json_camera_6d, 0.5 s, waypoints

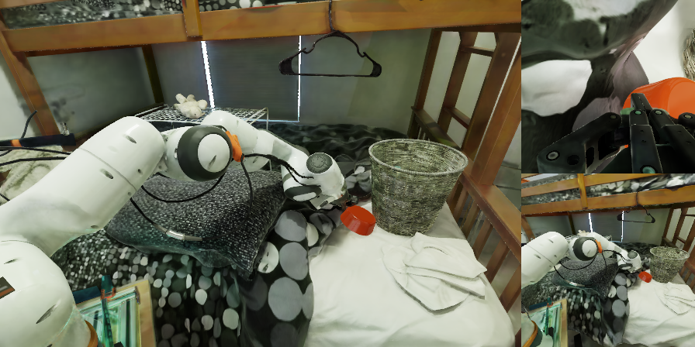R 319 124 975, 46 45 77, 85 2 -52, 2. Camera 669, -6 -87 -48
{"arm": {"position": [0.319, 0.124, 0.975], "rotation": [0.252, -0.894, 0.370, 0.852, 0.023, -0.523], "gripper": 0.002}}

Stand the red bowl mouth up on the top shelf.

{"arm": {"position": [0.287, 0.148, 0.883], "rotation": [0.299, -0.882, 0.365, 0.845, 0.067, -0.531], "gripper": 0.017}}
